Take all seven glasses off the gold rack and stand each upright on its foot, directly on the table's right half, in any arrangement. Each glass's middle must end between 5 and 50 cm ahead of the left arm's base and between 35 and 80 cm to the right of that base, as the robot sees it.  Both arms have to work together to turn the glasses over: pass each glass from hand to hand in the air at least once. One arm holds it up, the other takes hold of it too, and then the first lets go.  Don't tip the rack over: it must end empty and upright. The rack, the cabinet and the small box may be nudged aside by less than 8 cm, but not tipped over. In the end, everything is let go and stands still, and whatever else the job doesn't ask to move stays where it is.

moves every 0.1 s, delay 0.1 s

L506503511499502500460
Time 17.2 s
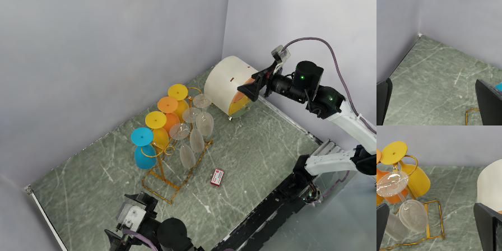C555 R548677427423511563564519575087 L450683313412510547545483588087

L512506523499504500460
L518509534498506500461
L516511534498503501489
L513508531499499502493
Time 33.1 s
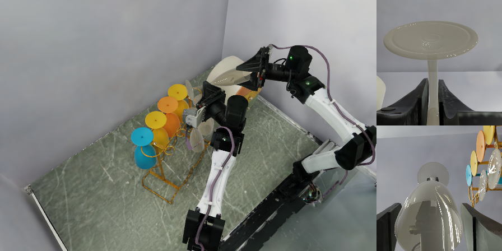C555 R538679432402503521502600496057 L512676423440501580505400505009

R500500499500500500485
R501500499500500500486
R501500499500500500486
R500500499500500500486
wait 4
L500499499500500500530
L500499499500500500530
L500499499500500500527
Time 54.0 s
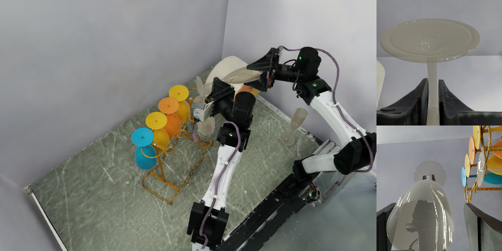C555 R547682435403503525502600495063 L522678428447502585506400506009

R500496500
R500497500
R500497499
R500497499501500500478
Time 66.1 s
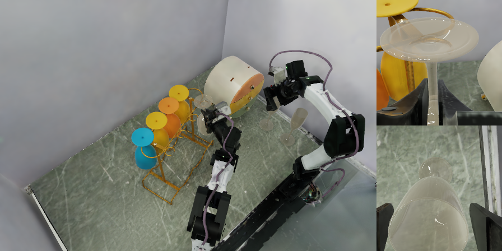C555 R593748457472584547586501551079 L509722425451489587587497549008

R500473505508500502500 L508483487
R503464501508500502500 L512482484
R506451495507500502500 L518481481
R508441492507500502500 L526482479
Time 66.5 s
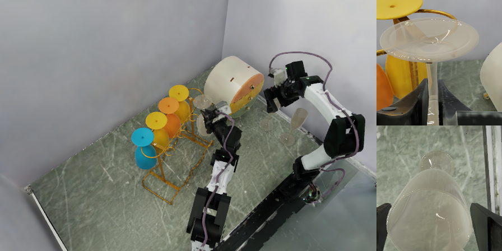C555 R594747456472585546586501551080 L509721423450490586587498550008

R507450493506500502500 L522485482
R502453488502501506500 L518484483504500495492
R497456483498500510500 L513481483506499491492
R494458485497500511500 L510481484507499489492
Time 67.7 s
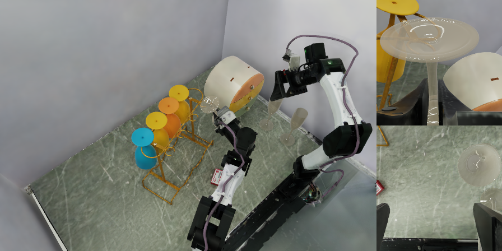C555 R588719445448577537583535544086 L520711418445492583578459547008

R467456482488501531500 L497464495518501472492
R468454481487501532500 L494465496518501472492
R468453480487500531500 L494466497518501472492
R469451479488500531500 L492467497517500472492
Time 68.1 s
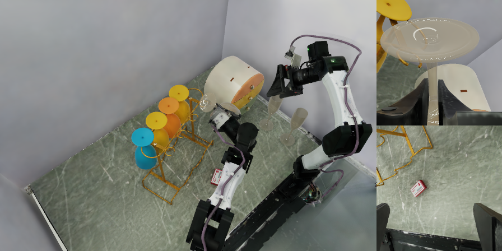C555 R581712441431566530573559536086 L522703418444493583566436539008

R469450480488500531500 L489468497517500472492
R468450480488500531500 L488469496517499472492
R468450480489500532500 L489470495517499472492
R468452480489499532500 L489471495518499472492
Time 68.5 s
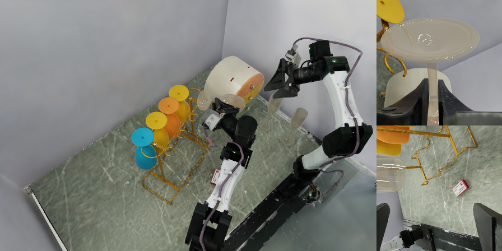C555 R574704437419553525558578524086 L521696420442496582548418530008

R468456481488498531500 L490471495518499472492
R468457485489498530500 L491473495518499472492
R470458488490498529500 L491474494516499474492
R474460490491498527500 L492476494515499477492
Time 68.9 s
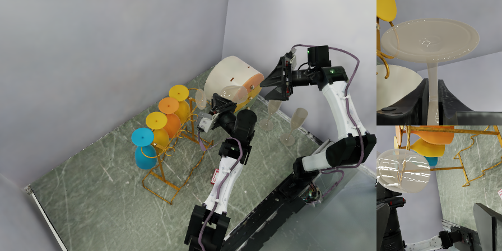C555 R565698431409535521537592511086 L521690421442499581527405518008

R480461492495498523500 L492480494512499481492
R484463493497497520500 L493484494509499486492
R486467494498497517500 L494485494507499490492
R488471493498497514500 L494485494506499493492
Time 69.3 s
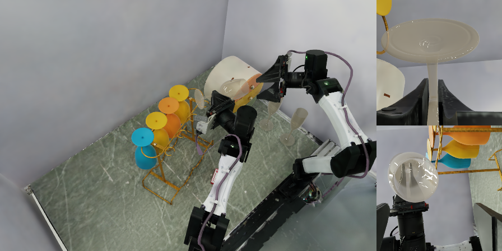C555 R558693430404519520520598501086 L520687421441501581512401510008

R490474492499497513500 L494485494505499494492
R492476492500497512500 L494483494505499495492
R495480493502498509500 L494483494505499495492
R494480493502499508500 L495484495505499496492
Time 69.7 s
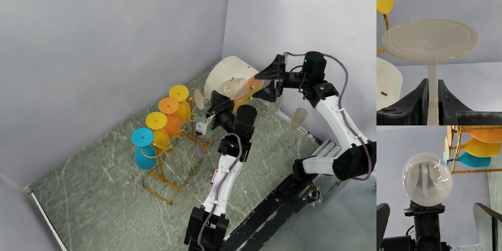C555 R555690429402511518510599495086 L520686421441502581508401509008

R494481493502499508500 L496487495504499498492
R495484493502499507500 L497488495503499498492
R498487496502500506500 L497488495503499499492
R500487497503500504500 L497489495503499499492
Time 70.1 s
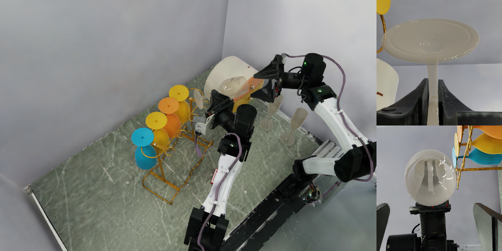C555 R553688428402506516505600493086 L520685421441502581507401508008

R500489497504500503500 L497493496
R500490497504500503500 L498497499
R500490497504500503500 L500502501
R500491497504500502500 L501504502
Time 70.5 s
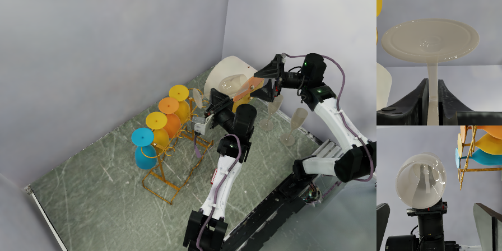C555 R553687428402505517504600493086 L519681419440501580506400505008

R500494497503500501500 L501504503
R500498499 L501504503
L502505503
L501506503
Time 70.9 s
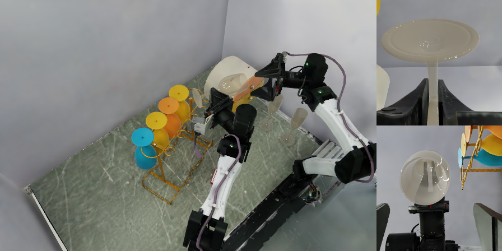C555 R553685427401503517502600496086 L518680419440500580505400504008

L501506503
L501506503
L501506502
L501506502
R491499499 L501506502
R481498498 L501506502
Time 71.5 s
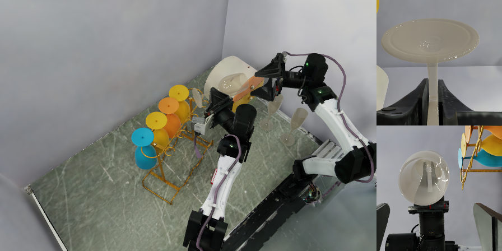C555 R553685427401503517502600496086 L518680419440500580505400503008

R473497497 L501506502
R470496500 L501506502
R471495504 L501506502
R475492505502504501500 L501506502
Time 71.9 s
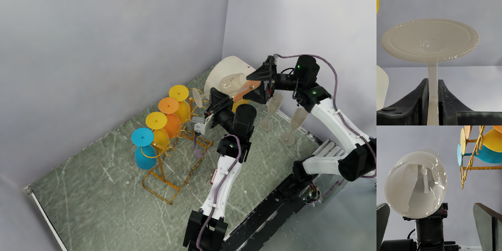C555 R545687424401504513504600495086 L518680419440500580505400504008

R482491505503504501500 L502505502
R486491506502503501500 L503503501
R488490505503503502500 L502501501
R488490504503502502500 L502501500
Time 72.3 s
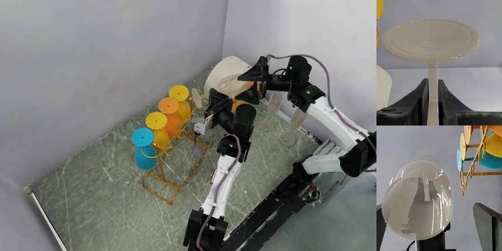C555 R539687424401505515504600494086 L518682420439500579506400505008

R489491502503502502500
R490491503502501502500
R490490503502501502500 L502499500
R490490502502501502500 L502498500
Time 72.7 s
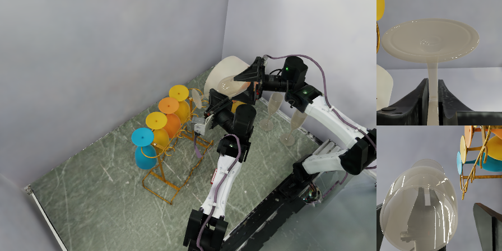C555 R535687424401505515505600495086 L518682420439501579506400506008

R491490502502501502500 L502498500
R494490502502501502500 L501498500
R496490503502501502500
R498490503502501502500
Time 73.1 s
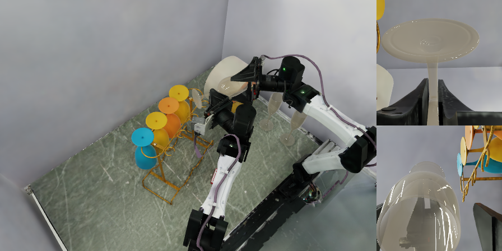C555 R533687424401506516505600494087 L518682420439501580506400506008

R498490502502501502500
R499490502502500502500
R499490501502500502489
R499491501502500502489
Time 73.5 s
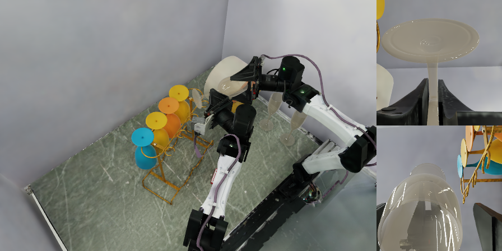C555 R533687424402505516504600495085 L518682420440501580506400506008

R500494500502500501492
R500497500
hold
hold
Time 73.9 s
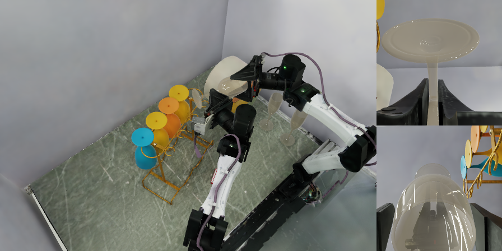C555 R533684424401504517503600497076 L518682420440501580506400506008

R500501500500500500479
R500501500500500500479
R500500500500500500484
R500500500500500500486
